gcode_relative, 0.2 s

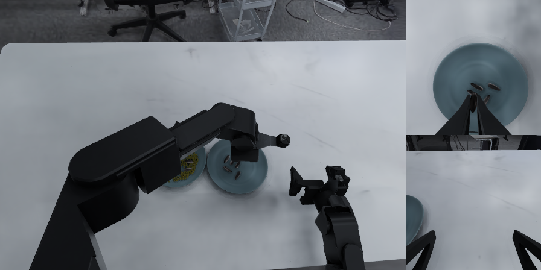R 425 -303 72, 92 -3 -38, -3 -100 0, 99. L 478 -126 87, 1 -26 -96, -99 16 -6, 8. Camera 203 55 755, 45 -8 -89, -7 -100 6

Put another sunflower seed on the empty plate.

T2 G91 G1 X0.5 Y-7.6 Z-19.4 A0.3 B0.5 C1.2 S7.0
